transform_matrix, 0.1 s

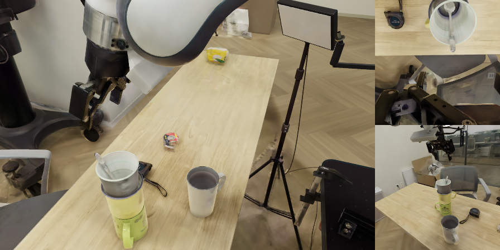R 650 18 369, 35 -1 -94, 3 100 0, 84. Camera 346 368 663, 27 -76 -59, -94 -34 0
matrix: -0.937 0.030 0.347 0.650 0.029 1.000 -0.008 0.018 -0.347 0.003 -0.938 0.369; gripper: 0.084

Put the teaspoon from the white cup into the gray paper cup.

done
